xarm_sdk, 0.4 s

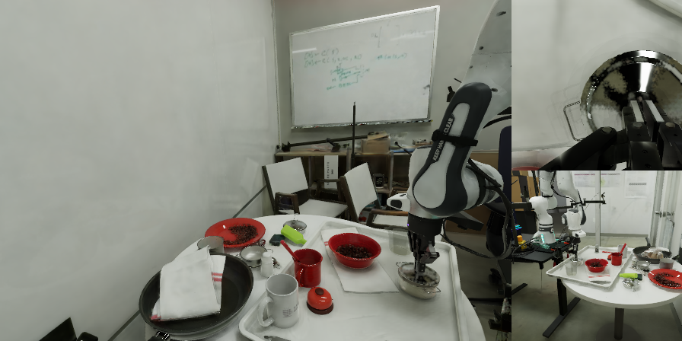R 373 -154 68, 0 1 -100, -43 90 0, 3. Camera 390 579 527, 56 -79 -24, -83 -56 -7
arm.set_servo_cartesian([373.5, -154.3, 67.6, 179.8, 0.4, -154.5])
arm.set_gripper_position(29)

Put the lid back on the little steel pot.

arm.set_servo_cartesian([375.3, -155.5, 63.6, 179.7, 0.2, -154.6])
arm.set_gripper_position(3)
